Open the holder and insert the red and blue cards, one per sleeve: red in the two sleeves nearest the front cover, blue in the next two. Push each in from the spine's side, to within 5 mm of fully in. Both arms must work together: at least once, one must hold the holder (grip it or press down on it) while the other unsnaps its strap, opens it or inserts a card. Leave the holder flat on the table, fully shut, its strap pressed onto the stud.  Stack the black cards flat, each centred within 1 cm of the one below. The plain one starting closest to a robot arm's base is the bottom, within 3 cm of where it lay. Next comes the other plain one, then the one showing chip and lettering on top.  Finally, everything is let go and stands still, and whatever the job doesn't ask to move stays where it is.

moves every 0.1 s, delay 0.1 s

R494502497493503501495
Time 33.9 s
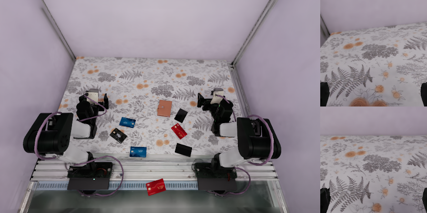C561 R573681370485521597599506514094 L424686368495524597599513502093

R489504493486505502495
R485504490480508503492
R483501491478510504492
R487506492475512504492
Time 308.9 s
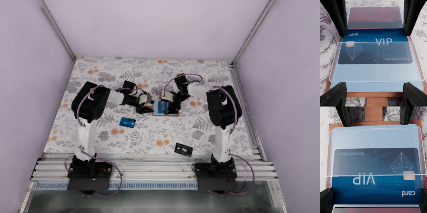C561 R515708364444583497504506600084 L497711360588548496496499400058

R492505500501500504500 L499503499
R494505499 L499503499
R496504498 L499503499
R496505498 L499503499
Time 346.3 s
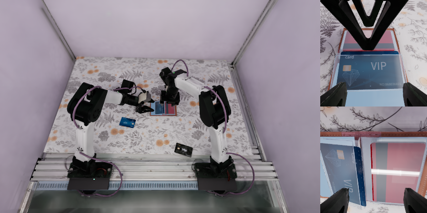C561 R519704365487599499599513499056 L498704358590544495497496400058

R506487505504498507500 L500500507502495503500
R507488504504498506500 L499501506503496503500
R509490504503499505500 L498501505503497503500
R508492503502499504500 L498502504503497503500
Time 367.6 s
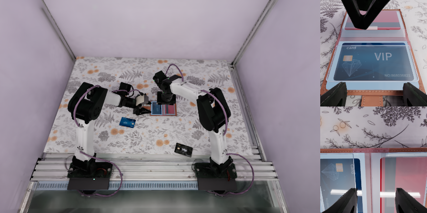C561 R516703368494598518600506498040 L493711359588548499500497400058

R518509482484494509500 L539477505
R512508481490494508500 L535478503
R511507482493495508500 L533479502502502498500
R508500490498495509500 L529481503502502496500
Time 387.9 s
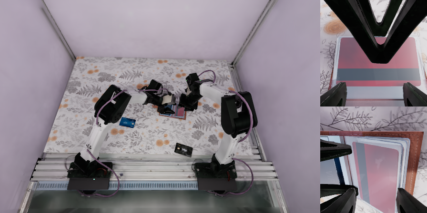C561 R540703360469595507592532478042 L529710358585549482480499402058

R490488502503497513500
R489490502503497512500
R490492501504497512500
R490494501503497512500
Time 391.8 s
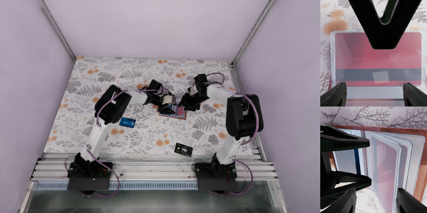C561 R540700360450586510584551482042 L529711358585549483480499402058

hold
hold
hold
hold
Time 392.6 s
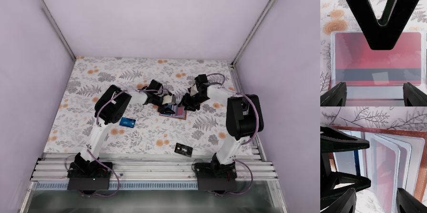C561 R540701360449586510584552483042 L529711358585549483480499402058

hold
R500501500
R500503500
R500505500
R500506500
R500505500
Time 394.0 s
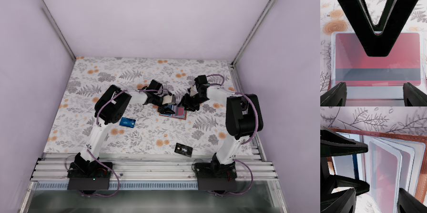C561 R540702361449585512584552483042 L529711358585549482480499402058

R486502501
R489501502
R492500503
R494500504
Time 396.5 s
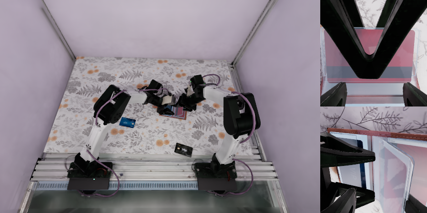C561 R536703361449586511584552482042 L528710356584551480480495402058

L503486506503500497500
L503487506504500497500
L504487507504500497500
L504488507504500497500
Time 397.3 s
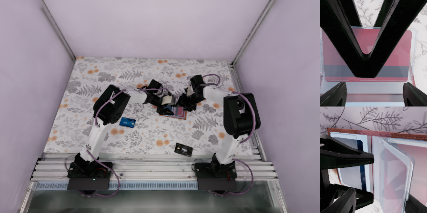C561 R536703361449586511584552482042 L528710355583552479480494402058

L504490506504500497500
L503492505504500497500
L503493504503500497500
L503494503503500498500
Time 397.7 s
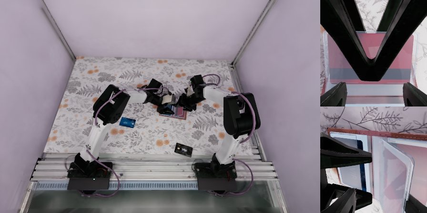C561 R536703361449586511584552482042 L528708356584551480480495402058

L501497502
hold
hold
hold
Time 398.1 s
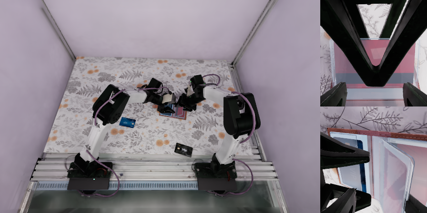C561 R536703361449586511584552482042 L529707357585550482480498402058

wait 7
L489499501
L479496503499500499500
L470494504
L464494501
L460499497497502499500
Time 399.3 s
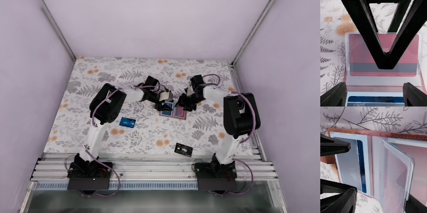C561 R536703361449586511584552482042 L523705361586549485483500401058

L457504493496504499500
L461508490496504499500
R496499500500500500509 L459509491496505499500
R492499501500500500509 L458508490496505499500
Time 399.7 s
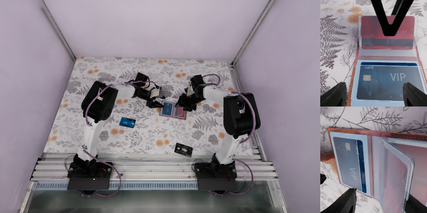C561 R536703361449586511584552482043 L511703365587548487484501401058

R491499502500500501506 L464506489496505498500
R487498502 L476504487496505498500
R484498504 L489503484496505498500
R478495506501501504506 L499503482496505499500
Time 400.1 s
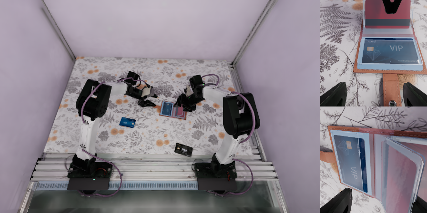C561 R535703361449586510584552483050 L500704367587548487484501401058

R474492508502501505506 L502503483495504499500
R472490509503502508500 L502502484495504499500
R470489510503502510500 L502502484495504499500
R476490509502502509500 L502503486496503499500
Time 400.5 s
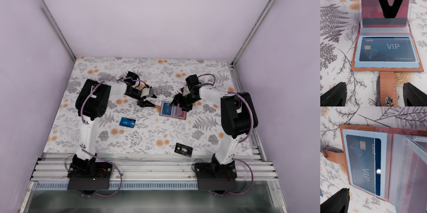C561 R529702361447584511583554484056 L499704366587547485483501401058

R477492508502501509500 L502503489497502499500
R478493507501501509500 L502502493
R478494507502500509500 L502499498
R480494506501500508500 L501498501
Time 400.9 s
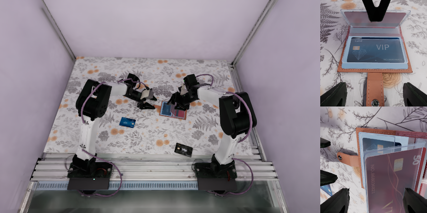C561 R525701363442581513579559483056 L499705362587546482481497402058

R481495505501500507500 L500499502
R482497504501500507500 L500499502
R482497505501500507500 L500500502
R483498504502500507500
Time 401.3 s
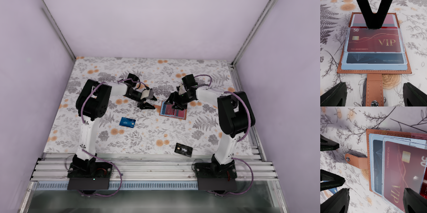C561 R522701364439578513576563484056 L500705362587546481480497402058

R486498503501500505500
R489498502501500504500
R491499499500500503500
R492500499499500503500
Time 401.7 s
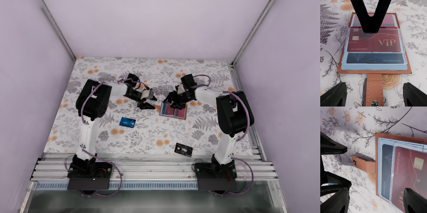C561 R520701365437576515575565485056 L500705362587546481480497402058

R493500498
R493500498
R494500498
R496500499
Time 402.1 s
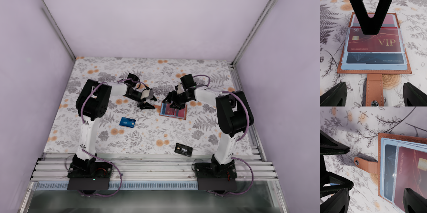C561 R519701365436575515574566485056 L500705362587546481480497402058

hold
hold
hold
hold
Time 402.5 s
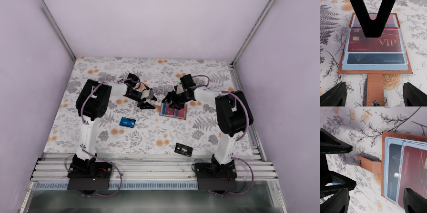C561 R518701365435574514573567484056 L500705362587546482480498402058

R505502498499500494495 L508504499500500502500
R510502497498499488495 L517507497
R514502495497499483492 L524511496500500504500
R518501496498498479492 L528515495500499505500
R520501496498498477492 L519516498500498505500
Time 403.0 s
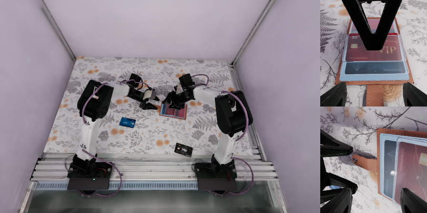C561 R518701364439579512577562483048 L504704361587546481479499402058

R523504494497498475492 L509516503499497505500
R525506494500500474492 L501520505498496505500
R527507495503501472492 L498524504498496505500
R528507496506502471492 L499527504498497504500
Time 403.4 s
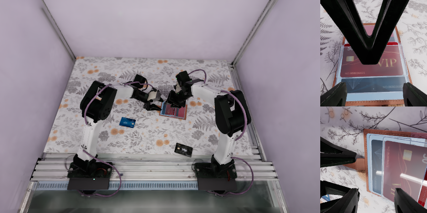C561 R521701363454588511587547484037 L509704360586546481478501402058

R528503499509502470492 L499530502498497504500
R529500501510503470492 L498531500496497505500
R530497502511504470492 L497531499496497505500
R531495503512505471492 L496529498495498505500
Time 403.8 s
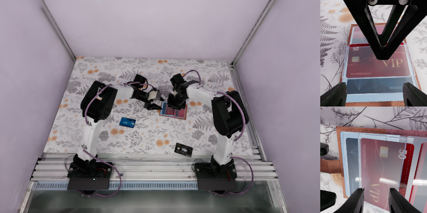C561 R525704361475596515595527487026 L510705361587546483479503402058

R532494503513506471492 L495528498495498506500
R528493503510505477492 L495529497495498506500
R525492502507505483492 L495527497495498506500
R522495501505504488493 L496524497496498505500
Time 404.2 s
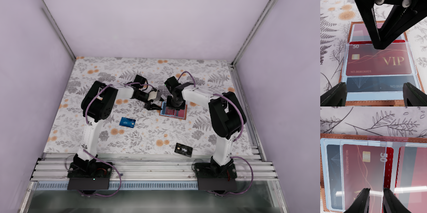C561 R528705362495597523599509487014 L510707361587547483479502402058

R519499501503504491495 L497516498497499503500
R517501499502503492495 L498507499
R514503500503502494495 L498504499
R513505501503502494500 L499504498
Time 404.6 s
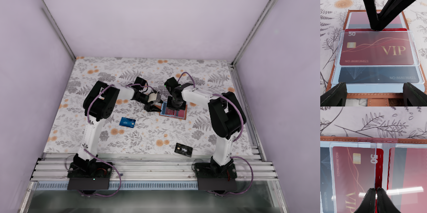C561 R529705362499597524599505485002 L509711361586548482480499402058

R513506502503502494500 L499504498
R511503504503502494500 L499504499
R511502504503502494500 L498504499
R511502503503502494500 L499504499
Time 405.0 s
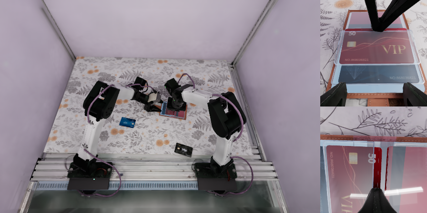C561 R530707361499597525599505485000 L509711361586548482480499402058

R511502503502502494500 L499504498
R511502502502502494500 L499504498
R511502502502502494500 L499504498
R510502502502502495500 L499504499
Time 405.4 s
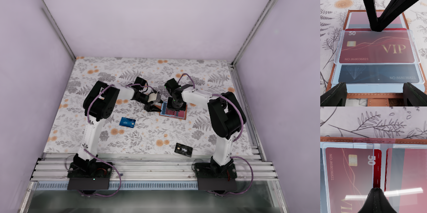C561 R530707362500597526599504485000 L509711361586548482480499402058

R508501501501501496500 L499504498
R506501500 L499504499
R504500500 L499504499
R502500499 L499503499
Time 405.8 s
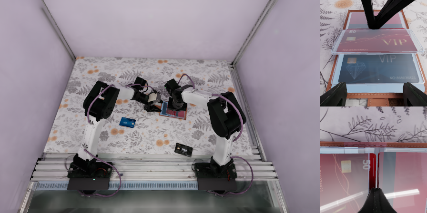C561 R532707362504596527599501484000 L509711361586548482480499402058

L499503499
L499503499
L499503499
R503500499 L499503499
R505500498 L499503499
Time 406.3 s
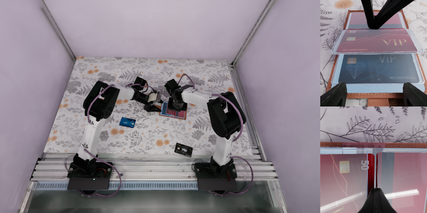C561 R532707362504596527599500484000 L509711361586548482480499402058

R506500498 L499503499
R506499499 L499503499
R504496501 L499503499
R503494503 L499503499
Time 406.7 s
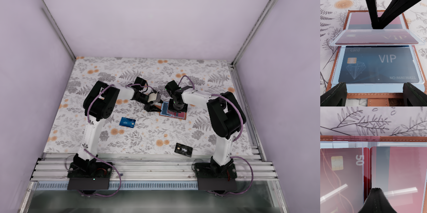C561 R534709360506597525599499484000 L509711361586548482480499402058

R502494503 L499502499
R502494503 L499502499
R502494502 L499502499
R502494502 L499502499
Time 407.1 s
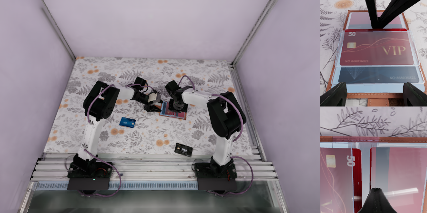C561 R534709361505597526599499484000 L509711361586548482480499402058

R501495502 L499502499
R499495502 L499502499
R497495502 L499502499
R496495501 L499502499
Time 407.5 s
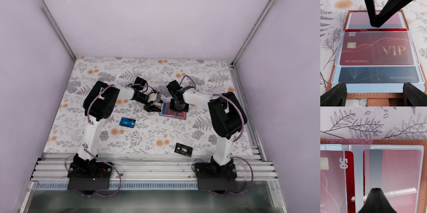C561 R535709361506596526599498484000 L509711361586548482480499402058

R496496501 L499502499
R497497501 L499502499
R497499500 L499502499
R498500500 L499502499
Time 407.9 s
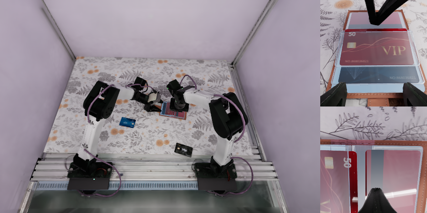C561 R535707361505596527599500484000 L509711361586548482480499402058

R498500501 L499502499
L500502499
L499502499
R495500503500502500500 L499502499
R490499505500503500500 L499502499
R488499506500503500500 L499502499
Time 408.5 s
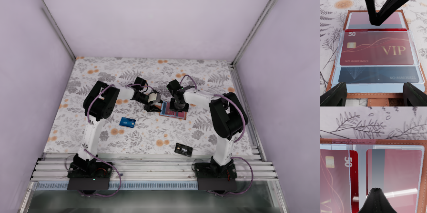C561 R534707361504596527599500484000 L509711361586548482480499402058

R488501505 L499502499
R490507499498502498500 L499502499
R492511496497502497500 L499502499
R494511496497502497500 L499502499
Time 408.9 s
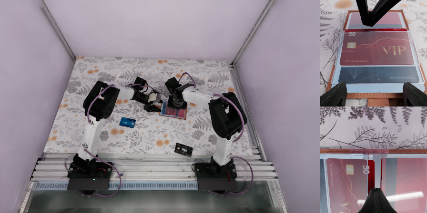C561 R531705364502596529598503483000 L509711361586548482480499402058

R494511498497502497500 L499502499
R494510499497502497500 L499502499
R494511499497501497500 L499502499
R494512498498501497500 L499502499
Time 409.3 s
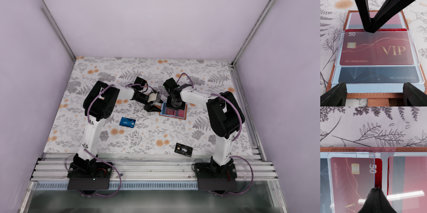C561 R529706364502596529598503482000 L509711361586548482480499402058

R494512498498501497500 L499502499
R495512498498501497500 L499502499
R496512498498501497500 L499502499
R498512498497501497500 L499502499
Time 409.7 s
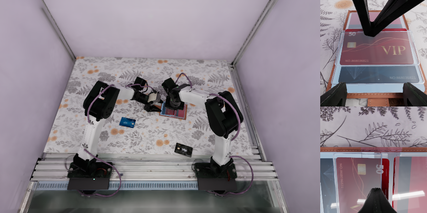C561 R528706364502596529598503483000 L509711361586548482480499402058

R499512498497501497500 L499502499
R499512498497501497500 L499502499
R500512497497501497500 L499502499
R501511496497501497500 L499502499
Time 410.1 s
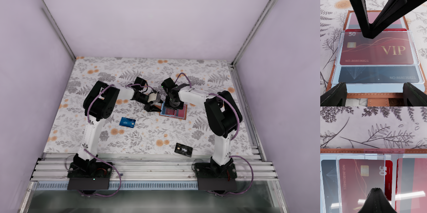C561 R527707365502596529598503482000 L509711361586548482480500402058

R503511494497501497500 L499502499
R503510494497501497500 L499502499
R503510494497501498500 L499502499
R504510494497500498500 L499502499
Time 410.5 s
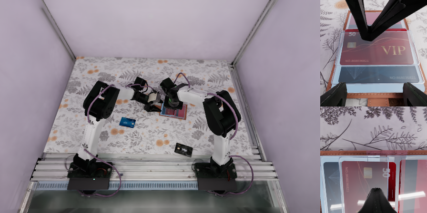C561 R527707365503595530598502482000 L509711361586548482480500402058

R504510494497500499500 L499502499
R504510494497500499500 L499502499
R503503494497500499500 L499502499
R502497494497500499500 L499502499
R502491494497500499500
R501486494497500499500 L499502499
R501486496 L499502499
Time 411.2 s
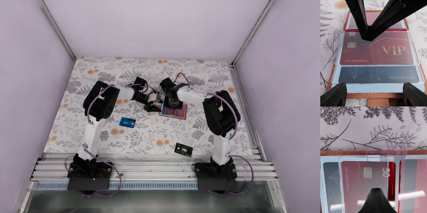C561 R527707364505596528598501481000 L509711361586548482480500402058

R499487498 L499502499
R499489500 L499502499
R498490500 L499502499
R498490501
